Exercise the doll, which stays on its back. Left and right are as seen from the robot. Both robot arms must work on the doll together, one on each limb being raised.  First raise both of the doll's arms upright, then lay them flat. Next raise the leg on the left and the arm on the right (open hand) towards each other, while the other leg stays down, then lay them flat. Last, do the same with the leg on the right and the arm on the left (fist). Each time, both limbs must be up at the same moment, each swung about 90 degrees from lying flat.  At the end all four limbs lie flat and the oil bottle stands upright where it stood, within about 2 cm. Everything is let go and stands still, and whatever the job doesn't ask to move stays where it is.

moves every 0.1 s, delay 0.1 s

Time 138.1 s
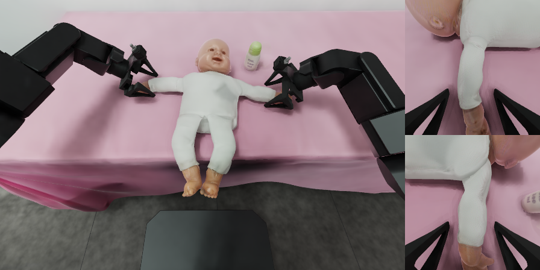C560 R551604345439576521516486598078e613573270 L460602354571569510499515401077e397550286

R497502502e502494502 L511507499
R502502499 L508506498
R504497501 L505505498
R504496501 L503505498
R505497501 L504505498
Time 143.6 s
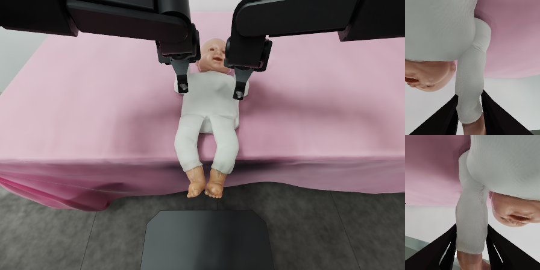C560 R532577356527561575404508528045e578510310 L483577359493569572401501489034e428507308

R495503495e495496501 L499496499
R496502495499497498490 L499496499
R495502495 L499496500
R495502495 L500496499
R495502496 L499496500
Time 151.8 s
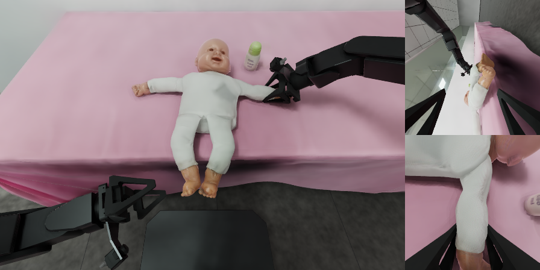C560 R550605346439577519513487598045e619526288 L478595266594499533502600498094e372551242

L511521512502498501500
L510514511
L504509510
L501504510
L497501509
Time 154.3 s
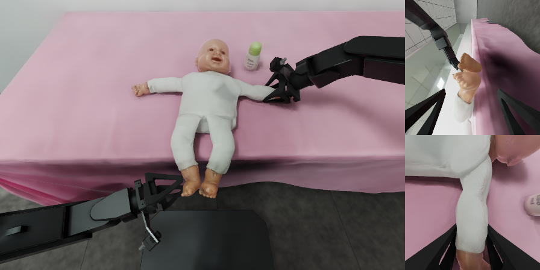C560 R550605346439577519513487598045e619526288 L489605273594501535499600500094e380566246

L522494505500500498492
L513495503500500498485
L511494500499501497491
L508494500499501498495
L506495499
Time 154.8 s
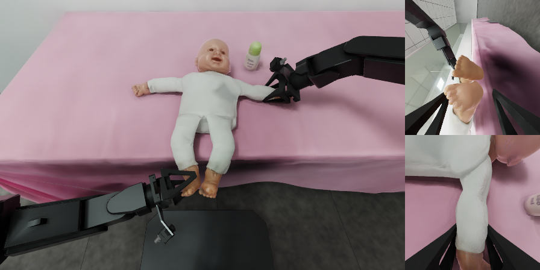C560 R550605346439577519513487598045e619526288 L495605276593501535499600500076e383570249

L506495498
L506495498
L506495498
L506495498
L504495498
L502497498
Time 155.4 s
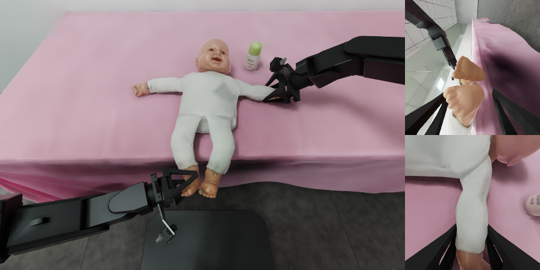C560 R550605346439577519513487598045e619526288 L497605276594500535500600500076e384571249

L501498499
L501499499
L501498499
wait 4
L500500500500499500492
L500500500500499500492
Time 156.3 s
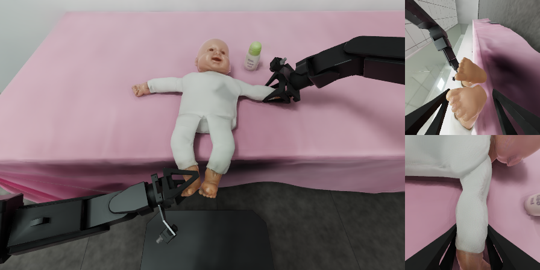C560 R550605346439577519513487598045e619526288 L497604276594500535501600500075e384571249

L500500499500500500484
L500500498500500500484
L500500499500500500484
L500500500500500500484
L499501500500500501484
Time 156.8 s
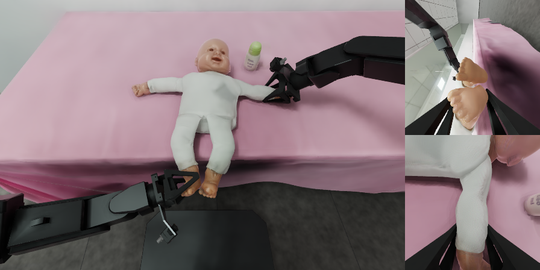C560 R550605346439577519513487598045e619526288 L497604276594499535501600500048e384571249

L500500500500500500484
L500500500500500500484
L500500500500500500492
L500499500500500500492
R501496500499500496490 L500494499497500500492
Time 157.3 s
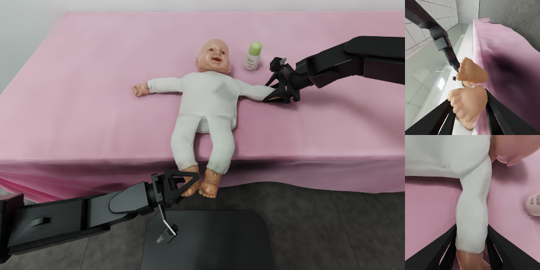C560 R550605346439577519513487598045e618525288 L497604276594499535501600500045e384571250

R501494501499500493490 L500488498493500500490
R502487501497500486490 L498476498486500501490
R501483500496499480490 L496467497481501501490
R497478501496496477490 L495459499477501501490
R496477502495496475490 L496455501475501502490
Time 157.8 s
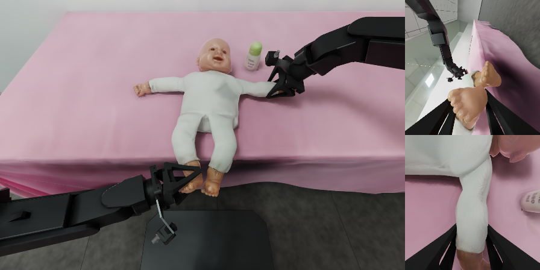C560 R552599346462592514511489599045e614518292 L498592276594508534502596472045e381564252

R494478509497489475490 L497457504477501502490
R493480514498482477490 L497462507480500502490
R490482519499479479490 L497467510482500501490
R489483522501478481490e454487524 L497471511484500502490
R488485522503478483490e459493519 L497474513486500502490
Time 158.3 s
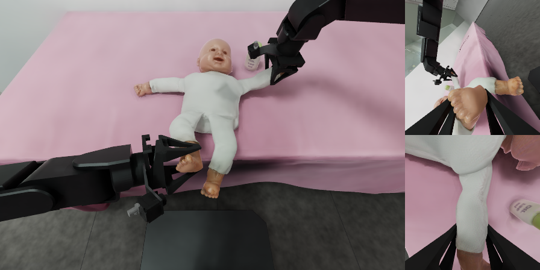C560 R552591351496600505482494598045e599507301 L498575279594521527499579439045e377551258

R486485521504478485490 L497475513487500501490
R483486519505478486490 L497477516488500501490
R481487517506477486490 L497479517488500501490e499484507
R481488514507477487490 L498480519488499502490e501487508
R481488513508477488490 L499480520488499501490
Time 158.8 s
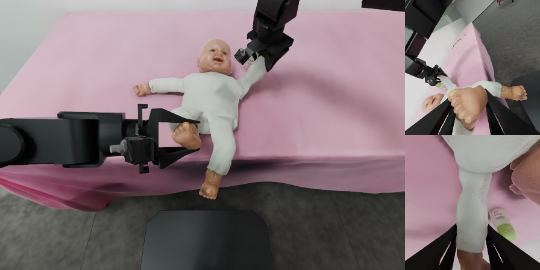C560 R546585358519597516440499580045e583505308 L497565286594530519498559419045e377542263

R481489508509477489490e482486502 L500480521488500501490
R479489504510476490490e483478500 L500481521487500501490
R482486500513474487490 L501481523487500500490
R480485496514474487490 L501481525486500500490
R482488491516477489490e493482497 L501482529484500500490
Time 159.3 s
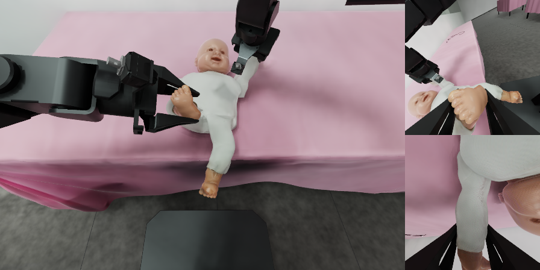C560 R538581362526587542413502550045e575501309 L497558295593536510497535406045e379536269

R483488489518478488490e494484497 L501482533482500500490
R486489485517483489490 L502484535483499501490
R487492485517488491490 L502487535484499501490
R491498485511494494490 L500491528488499501490
R493500489508497496490 L499493524492499501490
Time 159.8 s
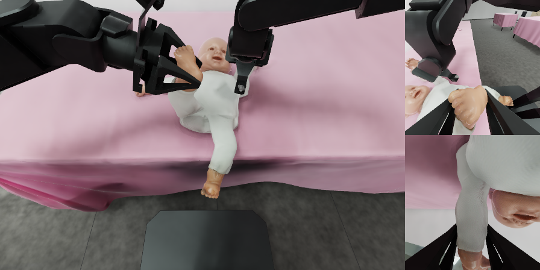C560 R532576358525564573404507527045e574499309 L498551308593538497495504400044e384531278

R494501493504499498490 L499494515496498500490e504500505
R494501496 L499494510e501501501
R495501497e494495500 L498495506
R495500497e494494500 L498496506
R496500497 L498495506
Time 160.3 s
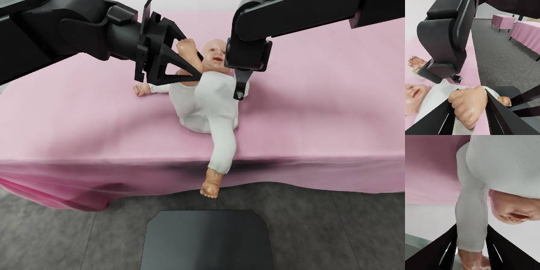C560 R532577357526559577404507527045e573501309 L499551311592539494494498400044e386530281

R496499497 L498495505
R496499497 L498496505
R496500497 L498496504
R497500498 L499497504
R498500498 L499498503
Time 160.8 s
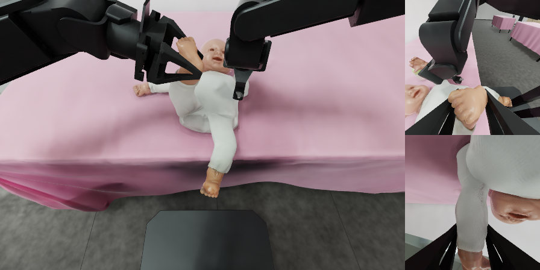C560 R531576357526558577404508527045e572500309 L499550311592538494495498400044e386530281

R498500498 L499498503
R498500498 L499498503
R499500498 L499499502
L499499502
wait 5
R502500504494500502490 L499501492506500500490
R504500508489500504490 L499503482511500500490
R511502514484509508490 L498507467519501500490
R517502518480516511490 L498511457524501500490
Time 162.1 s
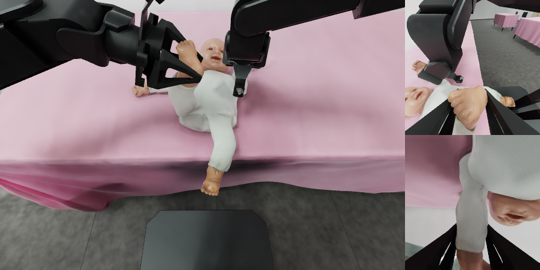C560 R531577358523571566404507526045e572498309 L498553307593537501496513401044e384533277

R522502519482522512490 L498511458523501499490
R524502516485525511490 L498512463520500499490
R525503513488528512490 L498513468517500499490
R525505511490530513490e505504500 L498513471517500499490
R525508507491530514490e510504499 L498515473516500500490
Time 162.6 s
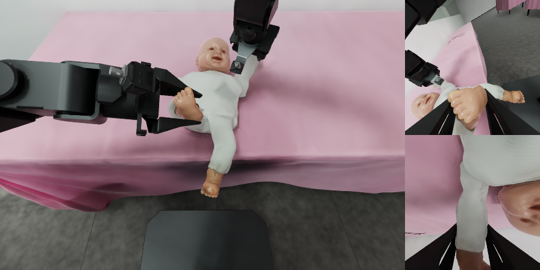C560 R537580360526590536417502555045e573497308 L498559292593533513496546411044e378539268

R529507504492529513490 L499515475515500499490
R530508500493529513490 L499517477514501499490e496520481
R530511495493530514490 L500518476514501499490e497522481
R528513492494528514490 L501519477514500499490
R528514489496527514490 L501520477513501499490
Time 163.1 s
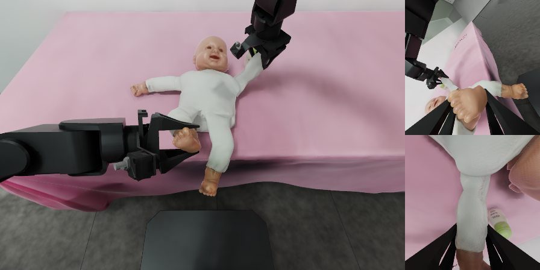C560 R544584358512599512452495588045e581499307 L497569284593527524498571430044e376549258

R526516484497527516490e554521484 L501523477514501499490
R526517480498526516490e560525478 L502525477515501499490
R522521479499524520490 L503528478517501498490
R519521479500521520490 L504531478518502498490
R515521483502515521490 L505536482520501498490
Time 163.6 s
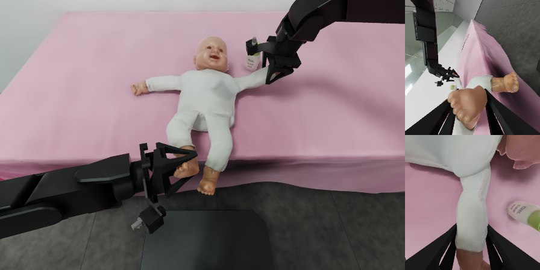C560 R549593349479597510500490600045e604509298 L496585277593515533498593462044e377560249

R513522487503509521490 L506542483522501498490
R511520494504504520490 L507537489519500497490
R510520497504503520490 L507532493515500498490
R509516499503502515490 L507522496510501499490
R509513500502502511490 L507513497506501498490
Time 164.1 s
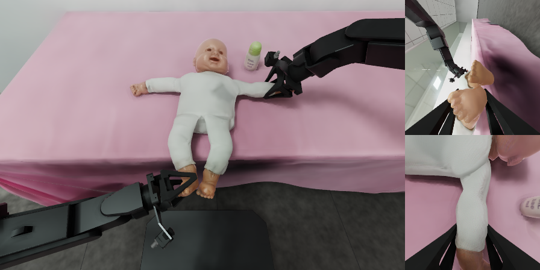C560 R550601345448584517511487599045e617520290 L496601274593502536500600496044e381570243

R509508502501502505490e508514492 L507506496e507511494
R509507501500502502490 L507503496e505509494
R510505501 L507500496
R511505500 L506500495
R511504500 L506500495
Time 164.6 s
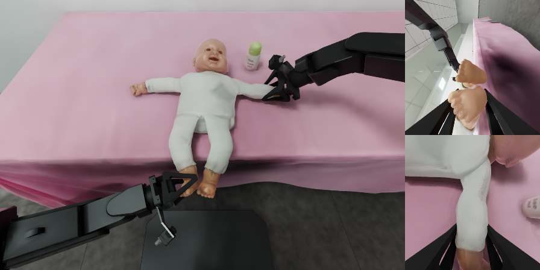C560 R549603346440578519513486598045e619525288 L496603275593499536501600501044e383573241

R511505500 L506500495
R511505500 L506500495
R509504500 L506500495
R509503500 L506499495
R508503501 L506499495
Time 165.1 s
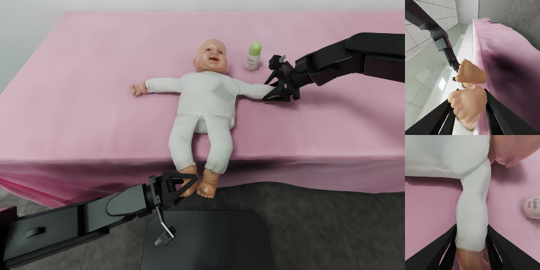C560 R549603346440578519512486598045e619525287 L496604275594499535501600501044e383574241

R507502501 L506499495
R506502500 L506499494
R504501499 L506499495
R503501499 L505499494
R503501499 L505499495
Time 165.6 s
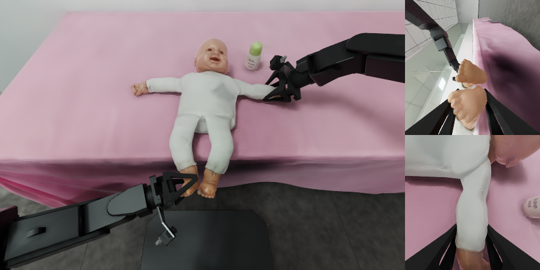C560 R550603345440578519513486598045e619525287 L496604275594499535501600501044e383574241

R502501500 L505499494
R502501500 L505499494
L505499495
R500496500500500500521 L503499498500500499533
R499492501500500500521 L501499501500500499533
R497483504501500501524 L497498498500500500540
R494473508502500502510 L495495494500501499525
R497458506503500503525 L481492487499501499514
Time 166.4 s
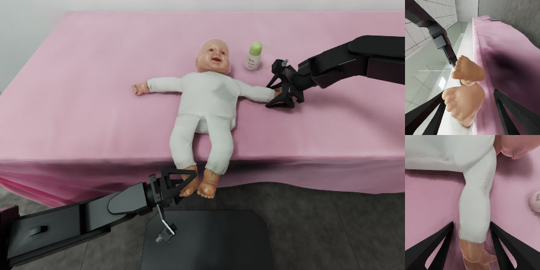C560 R553605343443580516513489599069e621525285 L495604276593499537501600502087e382572241

R500442504505500503521 L466492482
R495433484515497505513 L450479485493500502500
R487433464523493506500 L445462492489499502500
R473446437529486508500 L453446510484498503500
R464457432534483509500e532506443 L464443526477496504500
